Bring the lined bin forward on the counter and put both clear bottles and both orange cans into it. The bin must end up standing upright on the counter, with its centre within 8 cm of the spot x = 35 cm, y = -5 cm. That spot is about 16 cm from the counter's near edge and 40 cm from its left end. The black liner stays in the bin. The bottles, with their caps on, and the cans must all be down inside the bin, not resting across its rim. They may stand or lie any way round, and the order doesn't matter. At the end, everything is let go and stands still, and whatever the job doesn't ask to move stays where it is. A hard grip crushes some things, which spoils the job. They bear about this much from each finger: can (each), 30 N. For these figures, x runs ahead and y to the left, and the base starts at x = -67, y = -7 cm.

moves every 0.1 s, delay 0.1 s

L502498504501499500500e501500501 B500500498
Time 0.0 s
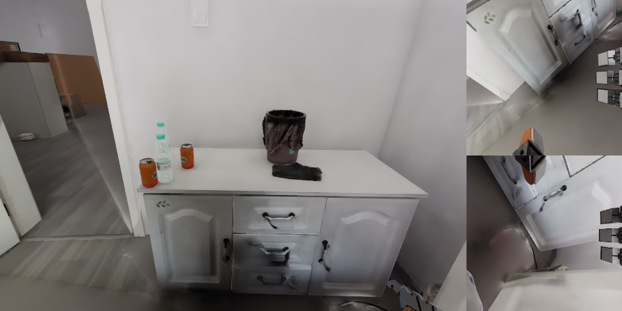C523 R614688357489580558401495488114e608648243 L400700344470527591595505530121e388647252 E500523

R498498503 L506490516503497499500e504500505
R498498503 L513480531506493497500e508500509
R498498504 L521468545510489495500e513499512
R498498504 L527455555512486492500e518499515
R499499502 L532443560513484489500e521497519
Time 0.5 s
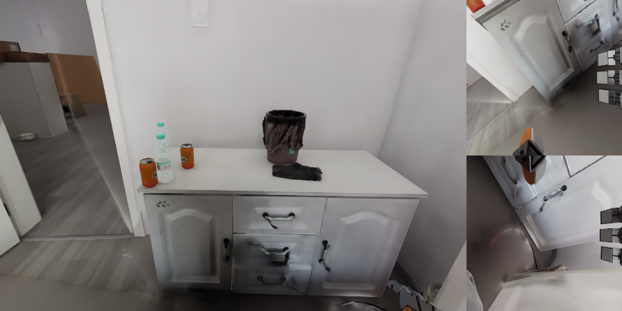C523 R614688357489580558401495488114e608648243 L408689360456520588589494546121e393646256 E500523

L537429563514482485500e524496521
L542414563514481480500e527494523
L544401558514481475500e528492524
L545391549513482471500e529490524
L544384538512485467500e530487524
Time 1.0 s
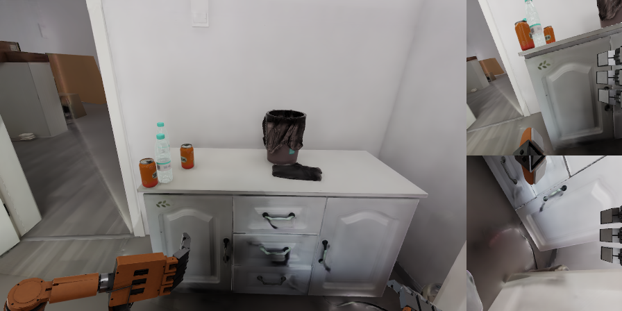C523 R614688357489580558401495488114e608648243 L431644390436525572556451567121e408643267 E500523

L542378528511488464500e530485524
L539378516510492462500e529484523
L535379504509496462500e528483520
L530385494507499462500e526482519
L524393486506502464500e524482516
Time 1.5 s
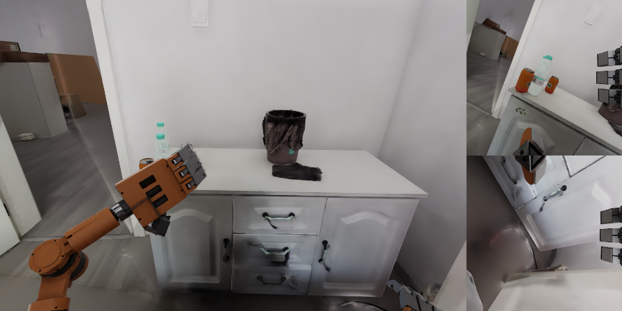C523 R614688357489580558401495488114e608648243 L451582396456557570499422563121e423635277 E500523

L519405481505505467500e521483514
L514419479505506472500e517485512
L510435480504505478500e514488509
L506453484503504484500e510491507
L502473491502503491500e505494504
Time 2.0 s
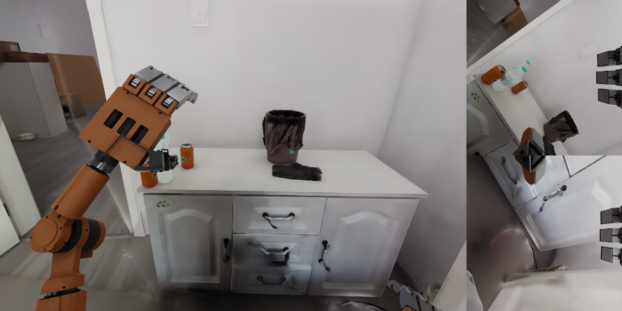C523 R614688357489580558401495488114e608648243 L458544385493565576468427560121e431628282 E500523

L500490497501501497500e501498503
L500498500
hold
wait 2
R501497503500501500500e499500502
R502489512501504502500e496500508
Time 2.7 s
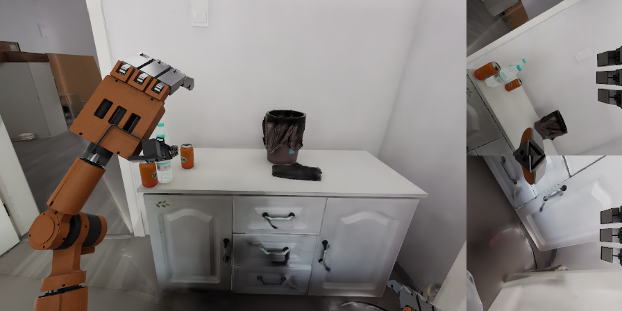C523 R614688358489580558401495488114e607648245 L459541384496564576466427560121e433627283 E500523

R504478523502507504500e492499517
R505467533503510505500e488498525
R505456540504513507500e484496532
R505446544504514510500e480493538
R504439546504514513500e479489541
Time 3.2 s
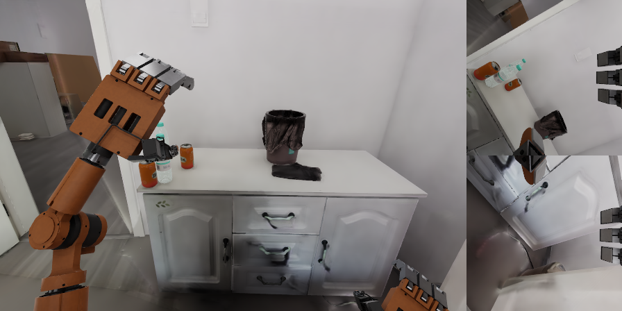C523 R617669375494577564401485508114e601645257 L459541384496564576466427560121e433627283 E500523

R503434544503513515500e477485545
R500427543502512517500e476480547
R497423539502510519500e474475548
R493419535502507520500e474470547
R490418529501503520500e474467544
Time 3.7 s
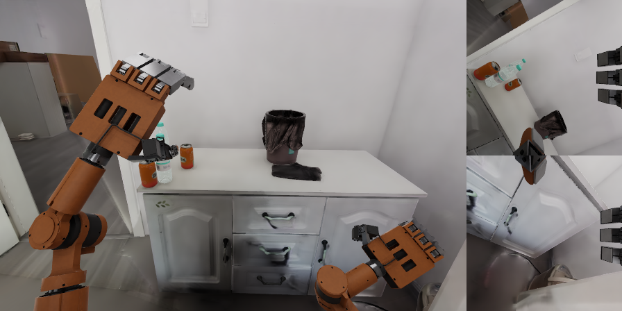C523 R618632396485572568415456528114e589635280 L459541384496564576466427560121e433627283 E500523

R488417523501500520500e475464541
R487419517501498519500e477461537
R485421511502495517500e477460533
R484425506502493515500e479461526
R486432501502492513500e482462522
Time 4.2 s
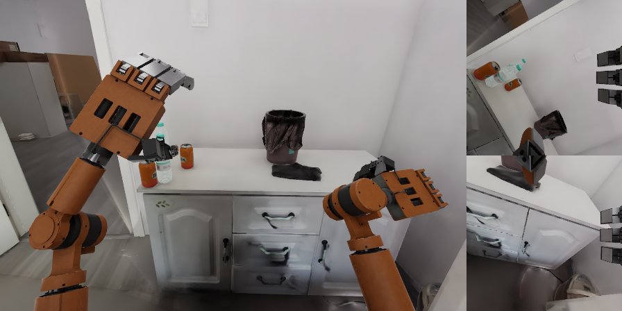C523 R611591404459563566432431524114e577616299 L459541384496564576466427560121e433627283 E500523

R487439498503492511500e484466518
R488448496503492508500e486470513
R490458495502493506500e489475510
R493470495501495505500e492481507
R496482497501497503500e495489504
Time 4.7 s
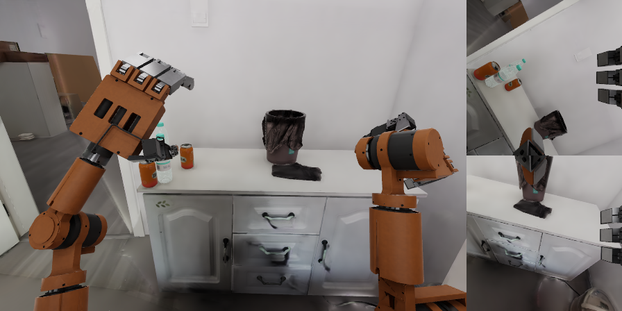C523 R606566402443554562440421514114e571602306 L459541384496564576466427560121e433627283 E500523

R498493499e498497501
hold
hold
hold
hold
R500495500500500500460 L500494500500500500468
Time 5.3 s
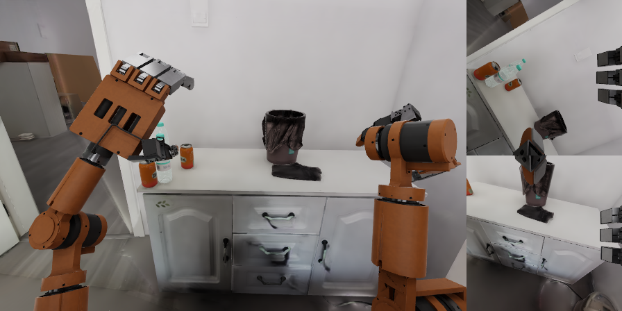C523 R605563402442553562441420512114e569599307 L459541384496564576466427560121e431627284 E500523

R500489500500500500460 L500488500500500500468
R500486500 L499485500500500500507e480498516
R501485500500500500491e495487501 L499485500e472496513
R499485500500500500493 L498486501
R500484500 L500484500
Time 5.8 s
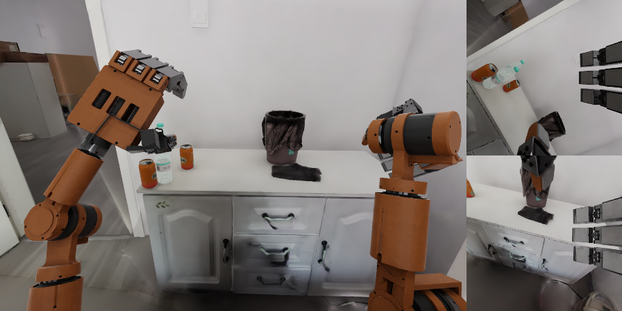C523 R604557404440553560441420512068e568593309 L457533385494565576464427559090e426623287 E500523

R500485500 L500484500e479488505
R500487500e492488497 L500487500e475492509
R500486500e496486499 L500487500
R499486500 L499486500
R500484500 L500484500
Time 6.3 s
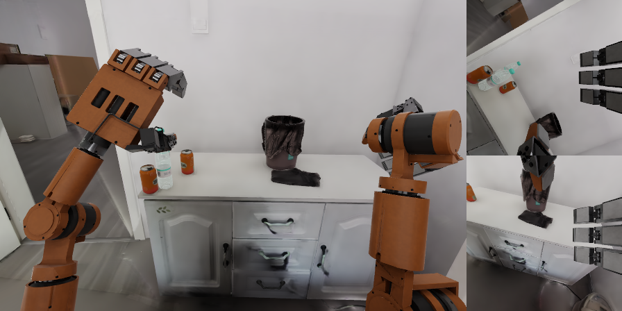C524 R604557405440553560441420511067e568594311 L458534386495564576464427559090e420625290 E500523

R500485500 L500484500e485485503
R501485500e512487504 L500485500e483485504
R500485500e513487505 L499485500
R501485500 L500484500
R501486500 L500486500
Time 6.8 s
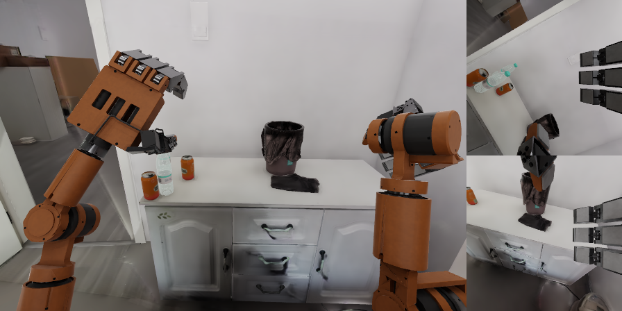C522 R606558402441553561441420512067e571594308 L460534384496564576466427559090e416626290 E500523

R500487501 L500487500
R499486500 L499486500e491486501
R499484500e511486504 L500484500e490484501
R500484500e514487505 L500485500
R501485500 L500484500
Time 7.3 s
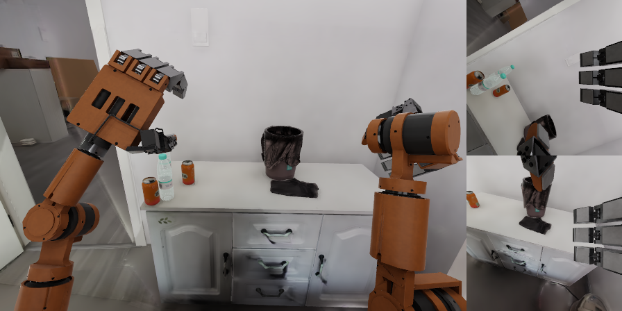C523 R604556405440553560441420512067e568592310 L458532385495564576465427559090e414624291 E500523

R500485500 L500484500
R500485500 L500485500
R500487500 L500487500
R500486500 L500487500
R499486500 L499486500
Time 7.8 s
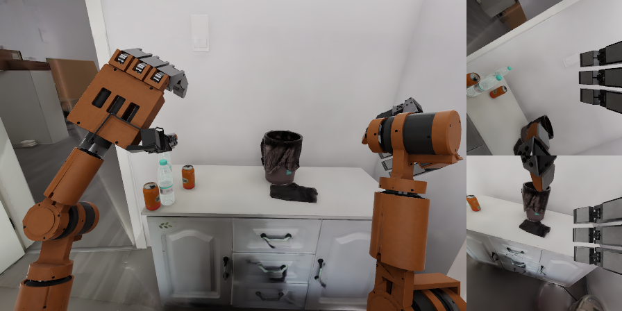C523 R603558402441553561441420512067e567593307 L458534383496564576466427560090e413625289 E500523

R500484500e513486505 L500484500
R500485500e516488506 L500484500
R501485500 L500484500
R500485500 L499485500
R500484500 L500485500
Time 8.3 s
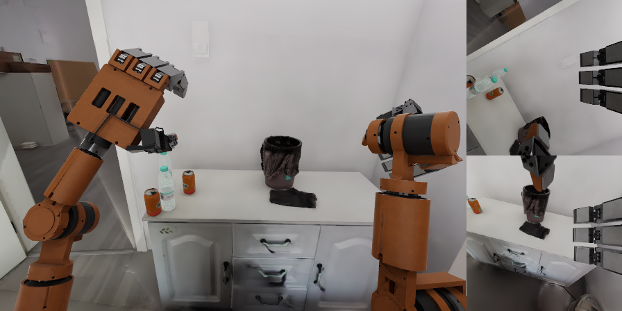C523 R607554402441553560441420512067e572590307 L461529382496564576465427559090e417621289 E500523

R500487500 L500487500
R500487500 L500486500
R499486500 L500486500
R500484500e512486504 L500484500e493483500
R500484500e514487505 L500485500e494484501
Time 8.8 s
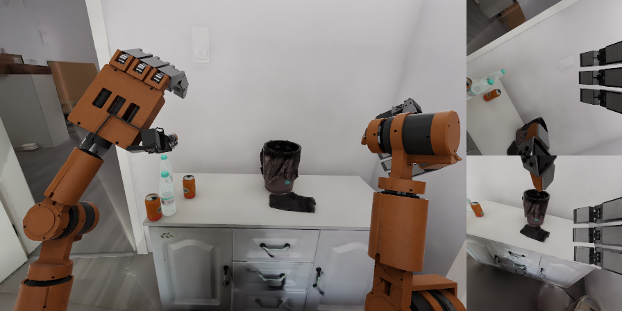C523 R606557401441553561441420512067e568592306 L460532383496564576465427559090e414624290 E500523

R501485500 L500484500
R500485500 L500484500
R500485500 L500485500
R500486500 L500487500
R500492500 L500493500
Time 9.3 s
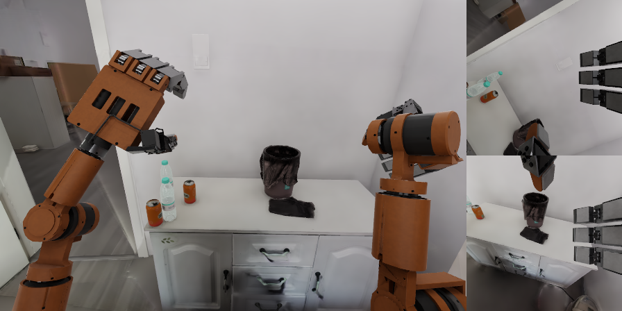C523 R604558401441553561441420513067e568595307 L458534384496564576466427560090e410626291 E500523

R500497500e488498496 L500497500
Re488500496
hold
hold
E460577
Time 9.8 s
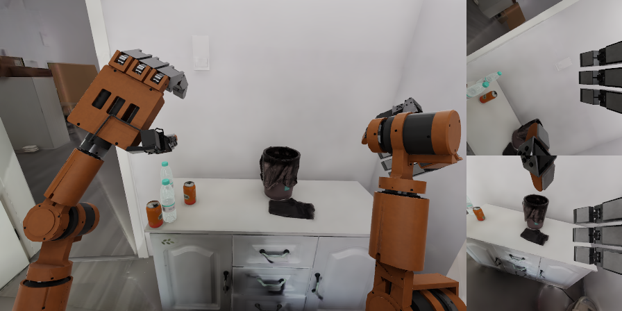C522 R606556403441553561441420511067e569592308 L460533384496564576465427559090e414624290 E498526

E460577
E484534
hold
hold
hold
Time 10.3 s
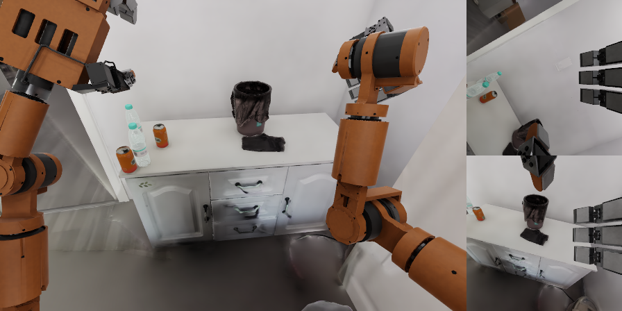C539 R579559409432553552440420503067e556595311 L437536370485564575457427554090e404628271 E492538

B505500500
B510500501
B515501502
B518501502
B519501502
B519501502
B519501503
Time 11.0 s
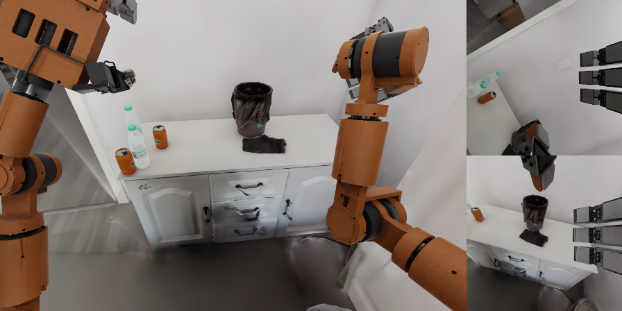C539 R579555415433553552440420503067e556591316 L438532376485564575457427554090e405624277 E492538

B519501503
B520501503
B520502503
B520502503
B520502503
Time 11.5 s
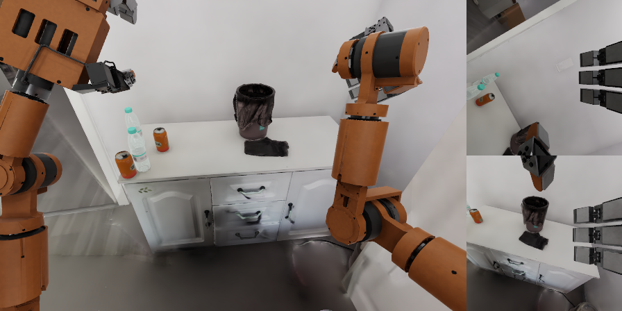C538 R580553418433553552440420503067e557589319 L439530379485564575457427554090e406621280 E492538

B519502503
B519502503
B519502504
B519502504
B519501503
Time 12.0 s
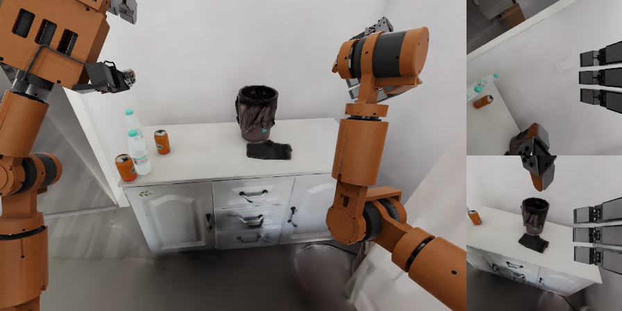C538 R585556410433553552440420503067e562592311 L444533371485564575457427554090e410624272 E492538

B519501503
B520501503
B520502503
B520502503
B520502503
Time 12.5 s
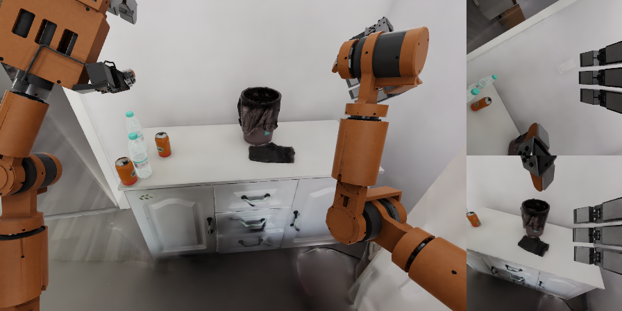C538 R580554413433553552440420503067e556590314 L438531375485564575458427554090e405622276 E492538

B519502503
B519502503
B519502504
B519502504
B519502503
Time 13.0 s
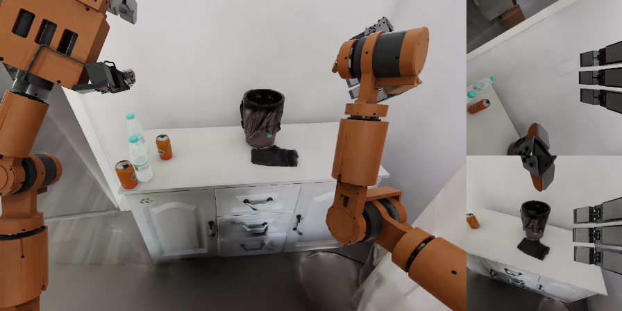C537 R584555414433553552440420503067e560591315 L442532376486564575458427554090e408624277 E492538

B519501503
B520501503
B520501503
B520502503
B520502503
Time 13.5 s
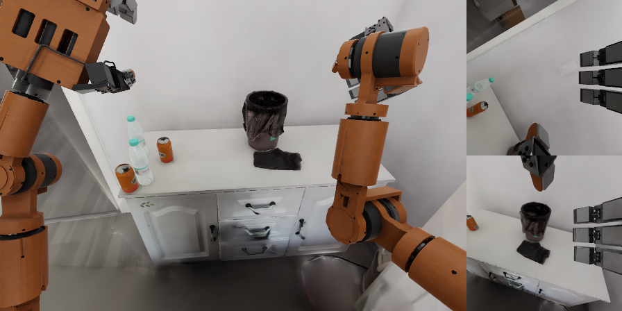C538 R578556413433553552440420503067e554592314 L436533374485564575457427554090e403624275 E492538

B519502503
B519502503
B519502504
B519502504
B519502503
